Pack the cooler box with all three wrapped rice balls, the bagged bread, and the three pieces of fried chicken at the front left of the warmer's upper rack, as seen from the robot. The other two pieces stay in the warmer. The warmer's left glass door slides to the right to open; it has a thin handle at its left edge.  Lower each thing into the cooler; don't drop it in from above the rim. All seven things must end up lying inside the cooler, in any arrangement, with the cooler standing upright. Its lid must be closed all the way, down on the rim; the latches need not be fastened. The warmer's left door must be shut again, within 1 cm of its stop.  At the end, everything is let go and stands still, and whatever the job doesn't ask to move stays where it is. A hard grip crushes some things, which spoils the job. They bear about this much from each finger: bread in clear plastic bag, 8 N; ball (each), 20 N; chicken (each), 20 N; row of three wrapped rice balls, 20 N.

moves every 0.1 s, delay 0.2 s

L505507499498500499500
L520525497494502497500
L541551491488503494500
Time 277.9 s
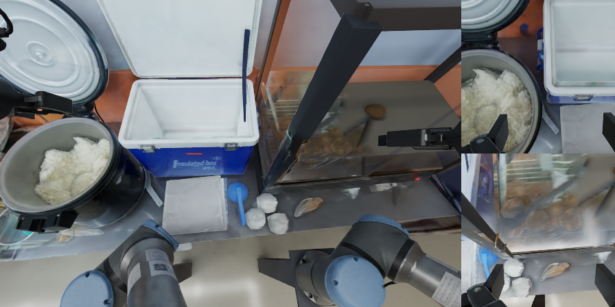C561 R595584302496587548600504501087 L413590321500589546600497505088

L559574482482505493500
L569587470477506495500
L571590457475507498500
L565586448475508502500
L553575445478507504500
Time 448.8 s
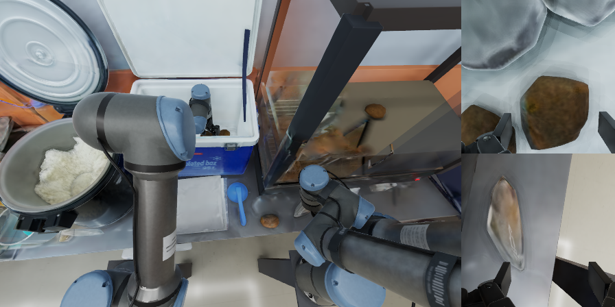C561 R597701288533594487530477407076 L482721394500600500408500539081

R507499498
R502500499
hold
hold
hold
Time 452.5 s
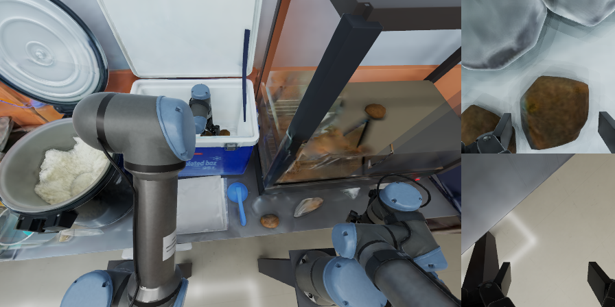C561 R636692268525595483579470446076 L482721394500600500408500539081

R497494510502498503500
R494488521505495507500
R491481532509491511500
R491473541512488512500
R493464548515486513500
R497454553517483512500
R501445556520481510500
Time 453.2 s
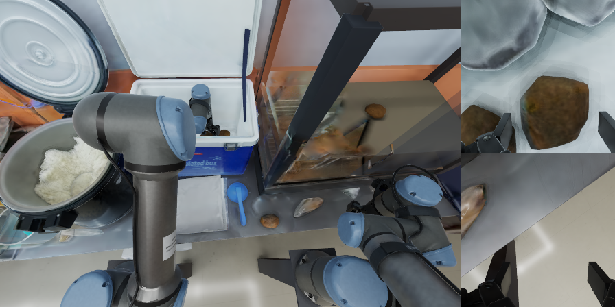C561 R633683282512599499589489455076 L482721394500600500408500539081

R506438555523480506500
R510432552524480503500
R514429546524480500500
R516429540523480497500
R517434531521482495500
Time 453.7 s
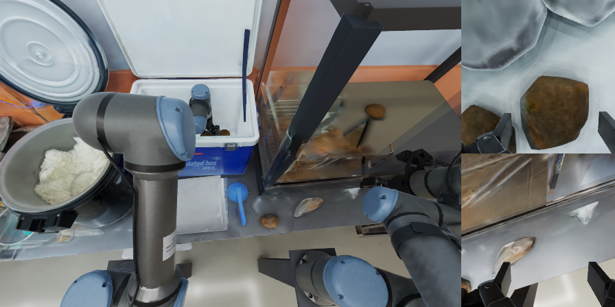C561 R635655306498594534598508484076 L482721394500600500408500539081

R515442524518485493500
R512454516514489494500
R507470510509494496500
R504486504504497498500
R501496501
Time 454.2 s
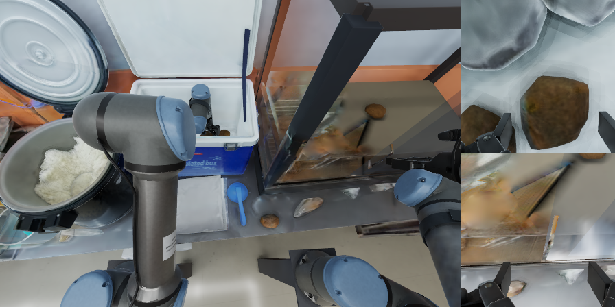C561 R642632316495582556600501507076 L482721394500600500408500539081

hold
hold
hold
R500502502500500500480
R500505504500500500480
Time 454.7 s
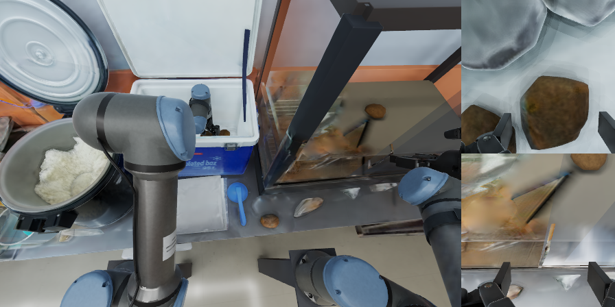C561 R642631316495582557600500508076 L482721394500600500408500539081

R500508506500500500462
R500509505500500500479
R499509505500500500474
R499509505500501500490
R499511506499501500493
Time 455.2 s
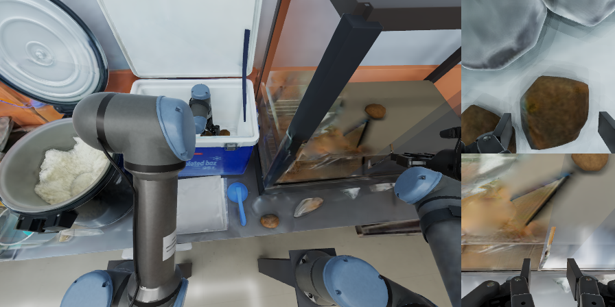C561 R642633318495582557600500508036 L482721394500600500408500539081

R500512508
R500512508499500500494
R499511507500500500494
R499509504500500500485
R499507503500500500491
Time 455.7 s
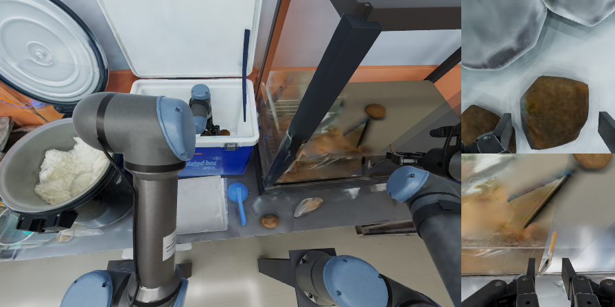C561 R642637322496582557600500508022 L482721394500600500408500539081

R494504500500500500492
R488502499
R484501498
R486500499
R486500498
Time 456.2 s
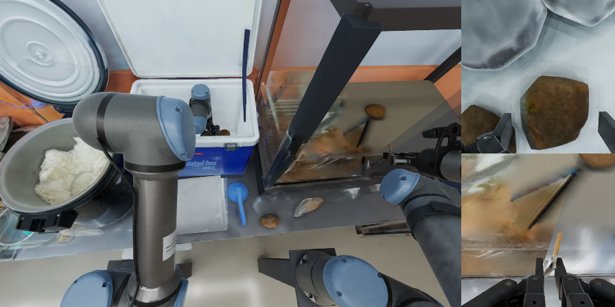C561 R638639322496582557600500508013 L482721394500600500408500539081

R485501498
R483501498
R485501498
R485501498
R485501498
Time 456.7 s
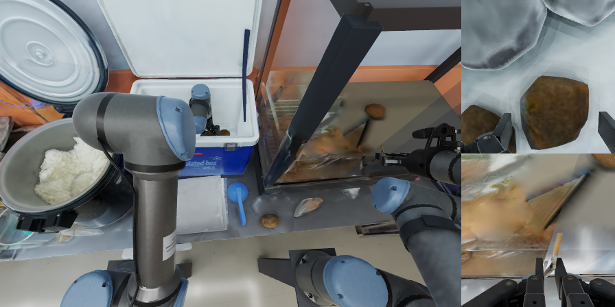C561 R631639322496582557600500508013 L482721394500600500408500539081

R483501498
R486501498
R486501498
R485501498
R483501498
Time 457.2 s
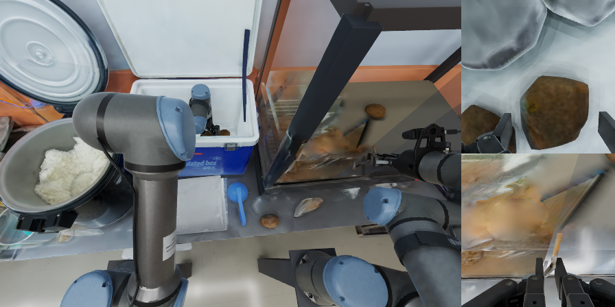C561 R625639321496582557600500508013 L482721394500600500408500539081

R486501498
R486501498
R485501498
R483501498
R486501499
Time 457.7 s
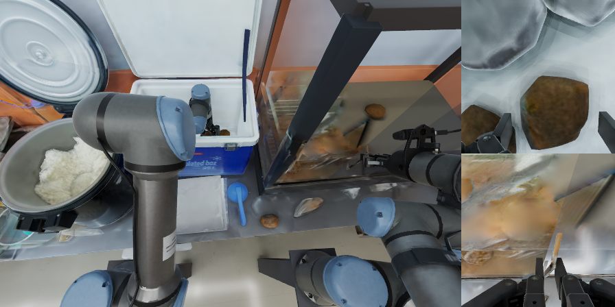C561 R618639321496582557600500508013 L482721394500600500408500539081

R485501499
R485501498
R483501498
R486501498
R486501498
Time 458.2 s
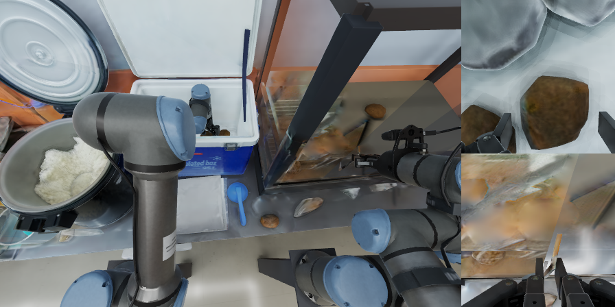C561 R611639320496582557600500508013 L482721394500600500408500539081

R485501498
R484501498
R486501499
R486500498
R485500498
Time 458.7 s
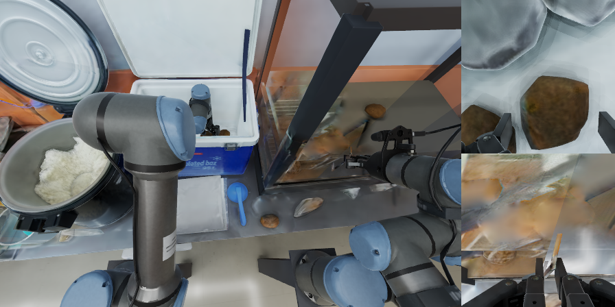C561 R604639320495582557600500508013 L482721394500600500408500539081

R483500498
R486501499
R486501499
R486501498
R483501498
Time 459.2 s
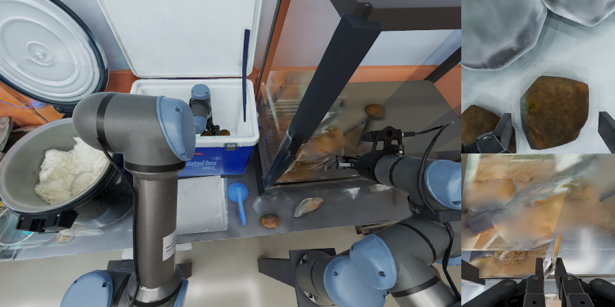C561 R598639319496582557600500508013 L482721394500600500408500539081

R486501498
R486501499
R486501498
R483501498
R486500498
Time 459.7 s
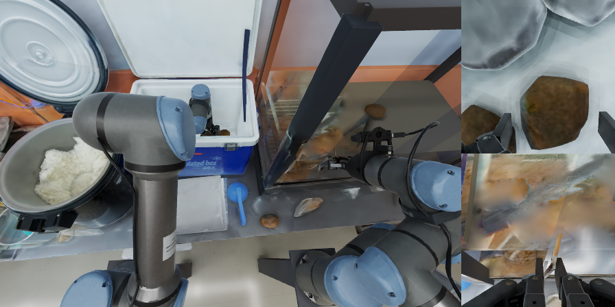C561 R591639319495582557600500508013 L482721394500600500408500539081

R486500499
R485500499
R483500499
R486499499
R486499498
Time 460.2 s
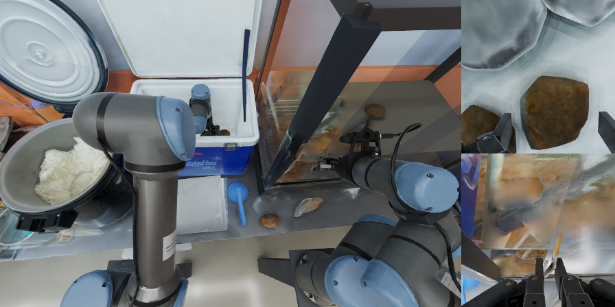C561 R584639318496582557600500508013 L482721394500600500408500539081

R485499498
R483499498
R486499498
R486499497
R486499497
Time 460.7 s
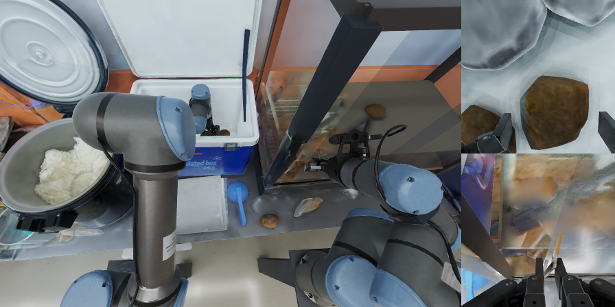C561 R577639317496582557600500508013 L482721394500600500408500539081

R483499497
R486499497
R485499497
R486499498
R483499498
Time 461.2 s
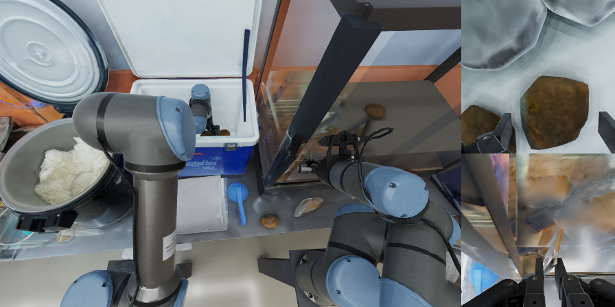C561 R571639316496582557600500508013 L482721394500600500408500539081

R486500498
R487500498
R489500499
R490500499
R491499500
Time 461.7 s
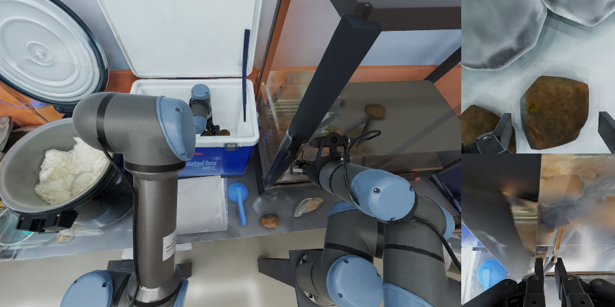C561 R565639315495582557600500508013 L482721394500600500408500539081

R493499500
R493499500
R497498499500500500508
R501498497500500500508
R503493493500500500508
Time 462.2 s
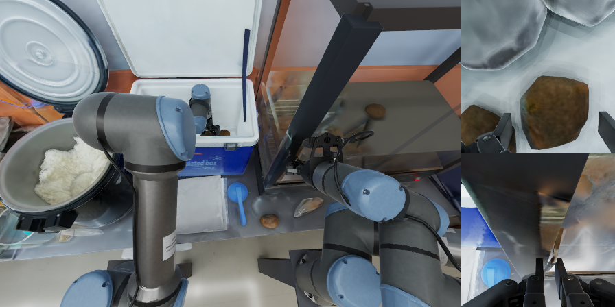C561 R562639315496582557600500508014 L482721394500600500408500539081

R502490491
R501488491
R501488491
R501487491
R500485491
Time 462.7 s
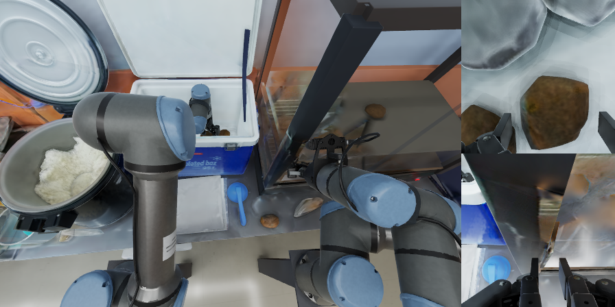C561 R563636311496582557600500508022 L482721394500600500408500539081

R500486491
R500490494
R500495498
hold
hold
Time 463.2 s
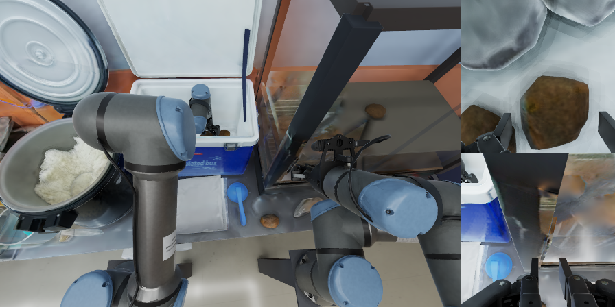C561 R563631308496582557600500508022 L482721394500600500408500539081

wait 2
L501493500
L502475500500503499500
L505446499500507499500
L507418496500512498500
L508395488500514498500
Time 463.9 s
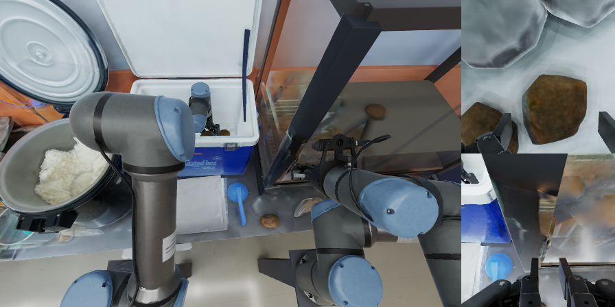C561 R563631308496582557600500508022 L482714394501600500409501542081

L509379478500517497500
L509368465500519497500
L508365452500520497500
L507367440501520497500
L505375430501519497500
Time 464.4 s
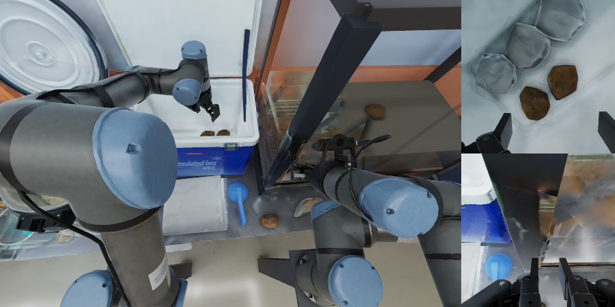C561 R563631308496582557600500508022 L486661382504600498423504564081

L503388425501518497500
L501405425501516498500
L500424432501514498500
L500444445501511498500
L500466464501507499500
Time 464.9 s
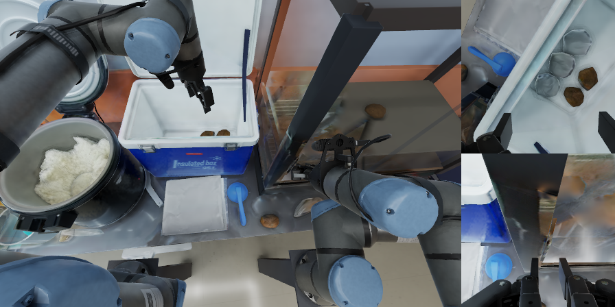C561 R563631308496582557600500508022 L486613350507600498443506582081

L500485484501503499500
L500496496
hold
hold
hold
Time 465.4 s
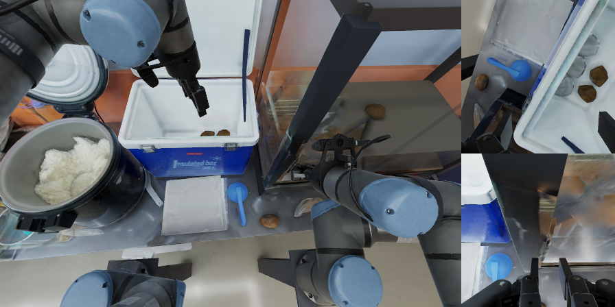C561 R563631308496582557600500508022 L486605341509600498449506586081

L505506497500502501500
L518524487499507504500
L535550471498514507500
L549574451497521510500
L554590432497526512500
L551598415498530515500
L540600403500532516500
